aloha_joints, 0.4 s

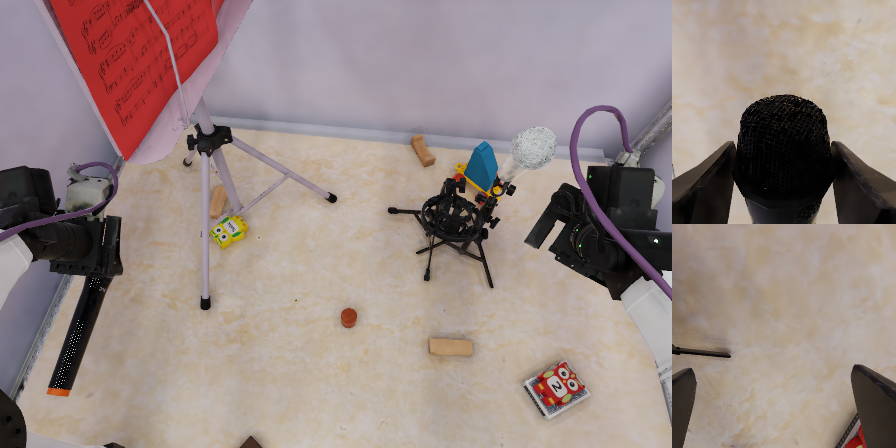R joints 3 92 81 -42 20 25, 408 -332 186, 57 -31 -76, -48 -88 0, 85. L joints 24 95 70 -42 8 21, 332 443 100, 40 4 -91, 2 -100 -3, 50. Camera 69 0 797, 49 5 -87, 11 -99 0
[0.421, 1.652, 1.226, -0.738, 0.137, 0.370, 0.58, 0.046, 1.606, 1.420, -0.732, 0.350, 0.430, 0.99]

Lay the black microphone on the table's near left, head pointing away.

[0.421, 1.745, 1.142, -0.636, 0.140, 0.396, 0.38, 0.046, 1.606, 1.420, -0.732, 0.350, 0.430, 1.00]
